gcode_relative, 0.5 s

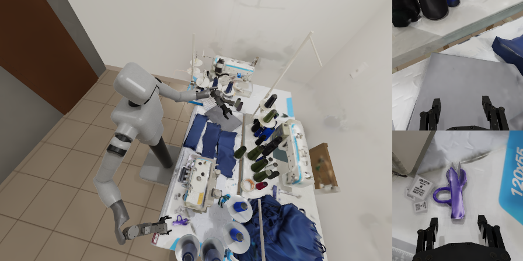R 284 -529 48, 66 24 -71, 34 -94 0, 61. L 573 408 88, 67 -30 -68, -42 -91 -1, 63. Camera 434 -430 1129, -11 50 -86, 98 22 0

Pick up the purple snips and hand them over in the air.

T1 G91 G1 X15.4 Y5.1 Z-19.0 A0.3 B0.0 C-0.3 S42.3
T2 G91 G1 X0.0 Y0.0 Z0.0 A0.0 B0.0 C0.0 S62.4
